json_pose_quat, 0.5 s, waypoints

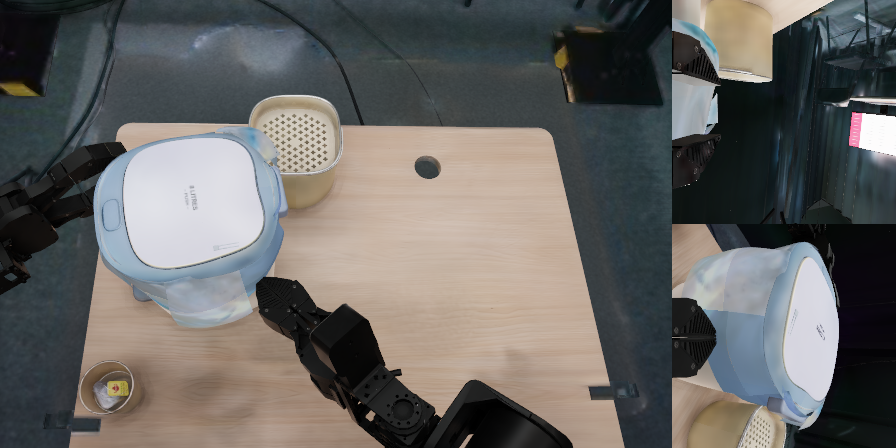R 358 35 181, 67 59 -45, 66 -75 0, 0. L 534 228 189, 56 -83 2, 6 7 100, 47. Camera 145 1 855, 41 -7 -91, -3 -100 7
{"right": {"position": [0.358, 0.035, 0.181], "rotation": [0.188, -0.796, -0.299, -0.491], "gripper": 0.000}, "left": {"position": [0.534, 0.228, 0.189], "rotation": [0.693, 0.659, 0.233, 0.179], "gripper": 0.047}}

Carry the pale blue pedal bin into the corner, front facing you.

{"right": {"position": [0.364, 0.039, 0.181], "rotation": [0.187, -0.797, -0.300, -0.491]}, "left": {"position": [0.526, 0.219, 0.189], "rotation": [0.692, 0.659, 0.233, 0.179], "gripper": 0.046}}
